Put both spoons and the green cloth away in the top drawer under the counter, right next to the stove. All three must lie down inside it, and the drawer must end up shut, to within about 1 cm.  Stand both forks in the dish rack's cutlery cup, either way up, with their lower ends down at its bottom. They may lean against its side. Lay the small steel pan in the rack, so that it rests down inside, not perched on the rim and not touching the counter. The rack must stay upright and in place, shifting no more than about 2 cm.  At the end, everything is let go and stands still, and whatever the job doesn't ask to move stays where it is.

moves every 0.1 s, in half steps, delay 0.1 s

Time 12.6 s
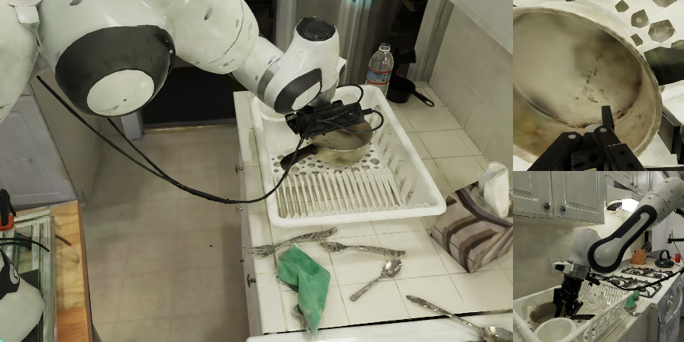C543 R537657454512593534404519482036e453545360

R421376428490520501500
R381418422484538500500
R356448419480552498500
R347472420481560494505
R351480420479564488505
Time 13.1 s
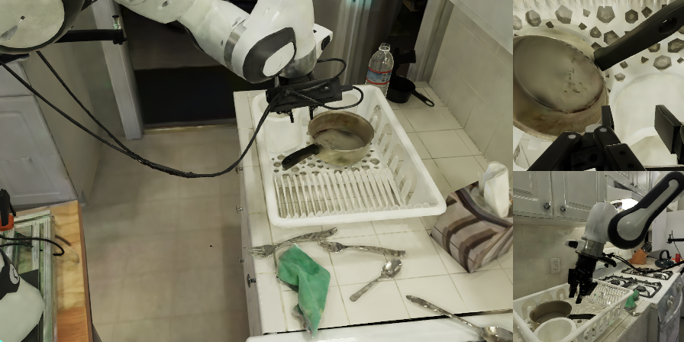C543 R524639444519595526402520499037e436526356

R363486422481564486505
R375490425482562484500
R389502428484562484500
R399514429484562482500
R413532425482562482500
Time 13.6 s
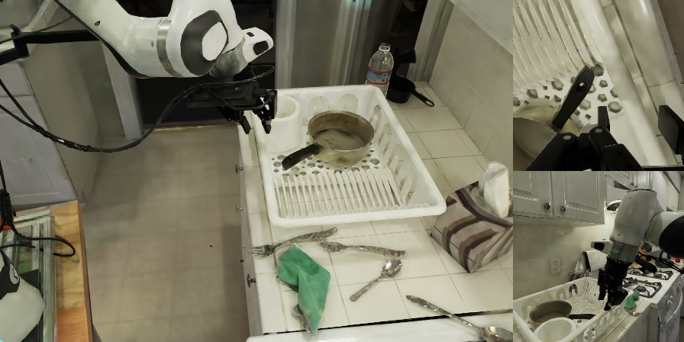C543 R500639430532595504411529534042e415514357

R423544424480562480500
R439562423480564478506
R451576425480564476506
R470600425479566472506
R483624426479566472500
